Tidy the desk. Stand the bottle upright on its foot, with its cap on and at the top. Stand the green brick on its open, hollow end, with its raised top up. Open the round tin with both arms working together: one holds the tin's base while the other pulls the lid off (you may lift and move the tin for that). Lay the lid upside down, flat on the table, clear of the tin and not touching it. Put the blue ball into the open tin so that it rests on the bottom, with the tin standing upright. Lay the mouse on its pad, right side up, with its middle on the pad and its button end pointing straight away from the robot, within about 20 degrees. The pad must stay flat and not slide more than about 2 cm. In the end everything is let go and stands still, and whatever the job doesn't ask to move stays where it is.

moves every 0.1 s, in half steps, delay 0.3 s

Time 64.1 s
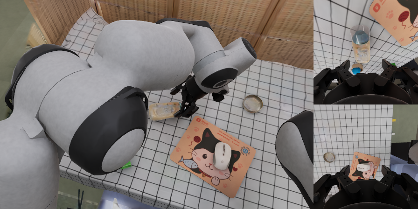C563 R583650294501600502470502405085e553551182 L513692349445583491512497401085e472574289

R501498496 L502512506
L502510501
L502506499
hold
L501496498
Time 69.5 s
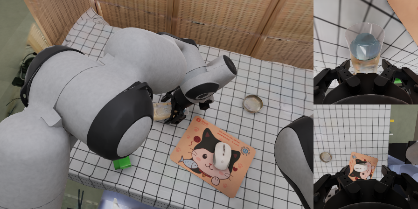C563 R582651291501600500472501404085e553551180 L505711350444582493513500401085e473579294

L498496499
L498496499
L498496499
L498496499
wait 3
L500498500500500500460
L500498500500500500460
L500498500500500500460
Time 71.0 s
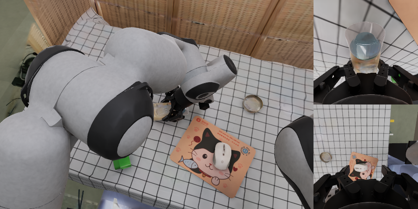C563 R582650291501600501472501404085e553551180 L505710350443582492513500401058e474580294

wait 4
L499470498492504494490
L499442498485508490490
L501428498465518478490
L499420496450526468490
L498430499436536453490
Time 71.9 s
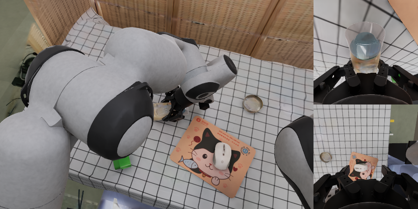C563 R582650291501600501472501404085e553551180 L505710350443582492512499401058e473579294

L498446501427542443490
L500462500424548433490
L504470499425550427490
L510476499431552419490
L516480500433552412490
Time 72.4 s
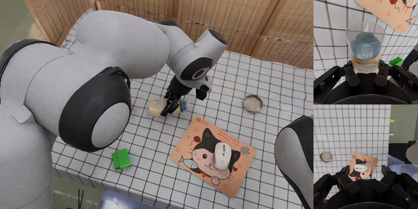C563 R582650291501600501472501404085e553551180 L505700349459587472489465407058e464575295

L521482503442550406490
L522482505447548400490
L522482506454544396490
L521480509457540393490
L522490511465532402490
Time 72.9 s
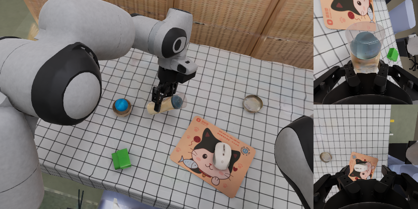C563 R582650291501600501472501404085e553551180 L504695347488582444440449439058e452578302

L520502511472524410490
L520518513479516429490
L522526511485510444490
L522532511490506463490
L522530511493502475490
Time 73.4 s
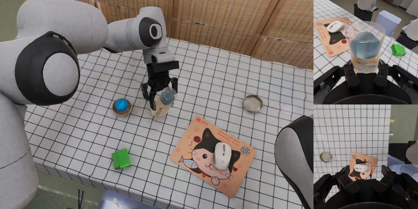C563 R582650291501600501472501404085e553551180 L504695347515565426408482466057e440587311

L520516511496500485490
L516502514499498488490
L512494515499498490490
L512494515500498492490
L512496513500498492490
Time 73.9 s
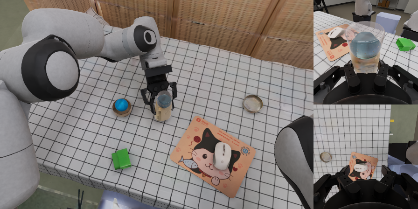C563 R582650291501600501472501404085e553551180 L505701346522558421405496471057e437595315

L512496513500498492490
L509496510498498492490
L506496507
L503496503
L500496500
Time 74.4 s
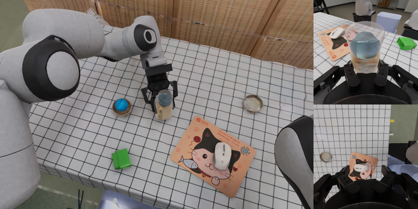C563 R582650291501600501472501404085e553551180 L506701348523558422404498470057e437596316

L498496499
L498496499
L498496499
hold
hold
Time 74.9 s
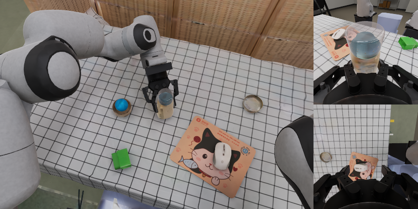C563 R582650291501600501472501404085e553551180 L507701348525557421405500470057e437597316

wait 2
R498500501 L499500498502500501527
R498498501 L499500498502500501527
L498500501502500501527
R498496501 L498500501501500502521
R463512502487468499500 L490482517501500502513
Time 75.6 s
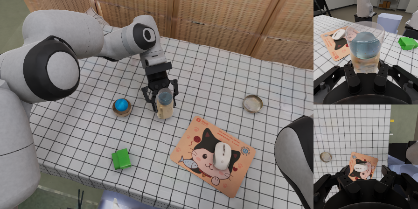C563 R582650291501600501472501404085e553551180 L507701348525556421405500470060e437597316

R427528505473436499500 L485464531501500502505
R396540507461410500500 L479440553
R385548512452396500500 L477424568
R385548518453390502500 L466412573505494509500
R390546523453388504500 L455408572506490515500
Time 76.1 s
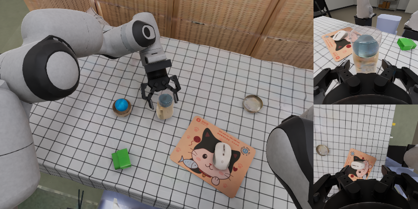C563 R576652291501600497490497401085e554551182 L506698350525556421405500470085e436597316

R389546527457386509500 L430406554512480530500
R387546528459384515500 L409404539517472541500
R384548529462384520500 L377408514525458555500
R379548528464384526500 L352410490530448566500
R375550527466384530500 L330424469538436573500
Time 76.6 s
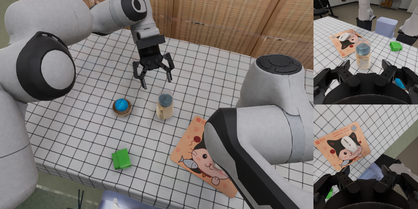C563 R552661292507597477558477422085e556548198 L499680363526561425406496465085e435592313

R372550526469384531500 L316438456543428577500
R368550527471382532500 L309456445547420574500
R367552529476382535500 L306472440550414572500
R366554532481382536500 L308490439552412563500
R364558534485384537500 L312504440553412558500
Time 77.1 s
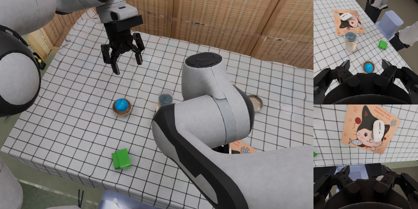C563 R528670295513594469598483489085e551549215 L472663366521581446430474433085e432568293

R364560534489384536500 L324518444553414550500
R364560534493384535500 L333526449553418544500
R366560534498382532500 L388522460539444531500
R368560533503382528500 L437514467524468520500
R372558534512382522500 L476506481514486513500
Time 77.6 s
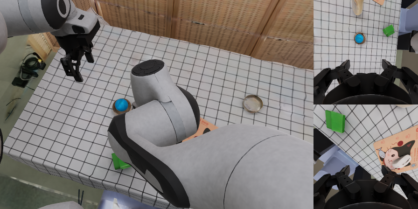C563 R504678297514595472578506562085e544552227 L438660361510598482486483402085e435551263

R375558535517382518500 L495502495509494510500
R377558535521384517500 L497502503508498508500
R376558533524384514500 L499504504506498509500
R414544527517418510500 L501504502506500507500
R450532522509454504500
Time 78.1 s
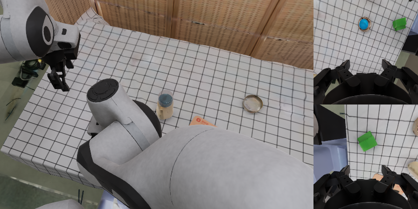C563 R479687300512599489513509599085e537556235 L428662356504600494506494400085e438549252

R478518520502478501500
R490510523502490499500 L496498499
R492508523502494499500 L496498499
R493510520
R496512516
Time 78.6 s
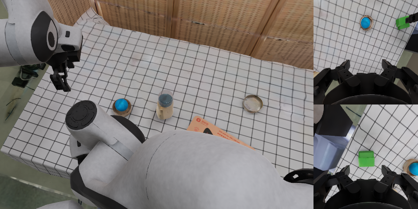C563 R467693302508600502472500596085e533559239 L428663356501600497506497400085e439548251

R496512509
R497508505
R496502501
R498498499
R499496496
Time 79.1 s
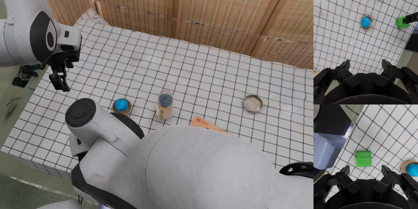C563 R467694304508600503470499595085e533560240 L427662356501600497506497400085e439548250

R501496496
R503496497
R503496497
R504496499
R503496497
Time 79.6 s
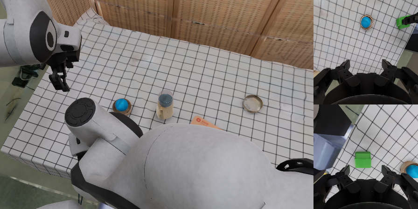C563 R466694305508600503469500595085e532561241 L427662356501600497506497400085e439548250

R503496497
R503496497
R503496497
R503496497
R503498497
R503500497
R503500495
R505500495
R506526490
R507550488498500499500
R507566488
R502578491
R499582496
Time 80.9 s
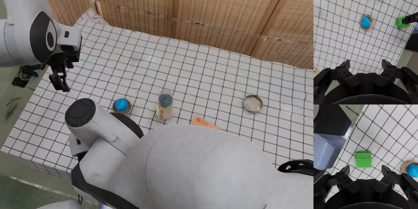C563 R467694304509600503470500595085e532561242 L427663356501600497506497400085e439548251

R496580501498502501500
R495572503
R492566508
R489548511
R487532512
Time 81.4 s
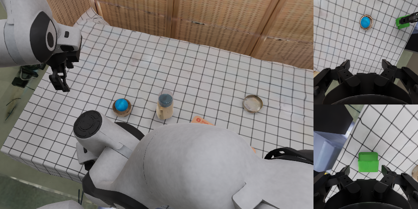C563 R469705301510600502470501595085e531564246 L427663356501600497506497400085e439548251

R485520514
R484514517
R484514517
R484514517
R487514512
